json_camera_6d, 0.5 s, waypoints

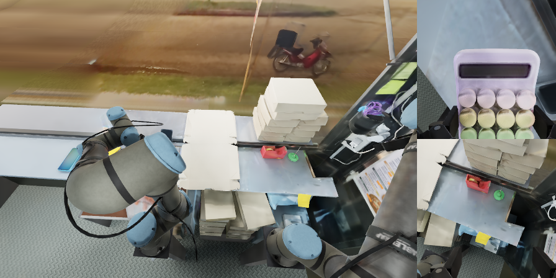R 579 19 545, -10 27 96, 95 -25 17, 87. L -405 84 970, 0 63 78, 58 -64 51, 86. Camera 948, 0 -62 -78
{"right": {"position": [0.579, 0.019, 0.545], "rotation": [-0.289, -0.929, 0.232, 0.952, -0.254, 0.170], "gripper": 0.087}, "left": {"position": [-0.405, 0.084, 0.970], "rotation": [-0.817, -0.449, 0.362, 0.577, -0.636, 0.513], "gripper": 0.086}}

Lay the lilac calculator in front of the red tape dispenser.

{"right": {"position": [0.579, 0.019, 0.545], "rotation": [-0.290, -0.928, 0.233, 0.952, -0.255, 0.170], "gripper": 0.087}, "left": {"position": [-0.392, 0.076, 0.962], "rotation": [-0.789, -0.478, 0.386, 0.614, -0.614, 0.495], "gripper": 0.046}}
